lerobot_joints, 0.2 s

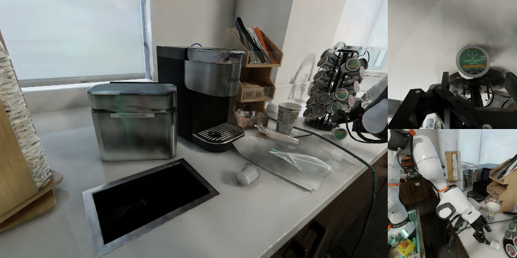R joints 4 22 -42 -145 -2 201 23, 462 -396 63, 40 -52 -75, 80 60 1, 73. Camera 267 487 351, 73 -54 -43, -58 -81 4
{"j1.pos": 3.6, "j2.pos": 21.5, "j3.pos": -42.1, "j4.pos": -144.8, "j5.pos": -1.7, "j6.pos": 201.3, "j7.pos": 23.1, "grip.pos": 83}

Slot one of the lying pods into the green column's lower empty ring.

{"j1.pos": -0.6, "j2.pos": 25.0, "j3.pos": -38.2, "j4.pos": -142.6, "j5.pos": -2.5, "j6.pos": 202.5, "j7.pos": 24.4, "grip.pos": 82}
